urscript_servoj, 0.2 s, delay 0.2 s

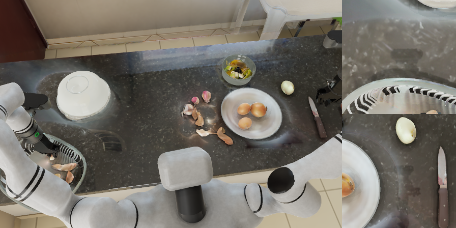R joints 65 21 -142 -45 -64 -111 171, 273 -478 163, 0 -1 -100, -12 -99 1, 20. L joints 73 22 43 84 29 64 -151, 272 419 31, 0 0 -100, -26 -97 0, 14. Camera -137 69 883, 52 -7 -85, -13 -99 0
servoj([1.1348, 0.3670, -2.4779, -0.7922, -1.1157, -1.9452, 2.9931]) # right
rq_move(173) # right
servoj([1.2818, 0.3783, 0.7529, 1.4738, 0.5099, 1.1085, -2.6406]) # left
rq_move(196) # left

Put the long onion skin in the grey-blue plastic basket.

rq_move(172) # right
servoj([1.1053, 0.3186, 0.7433, 1.3898, 0.5550, 1.3421, -2.7210]) # left
rq_move(148) # left
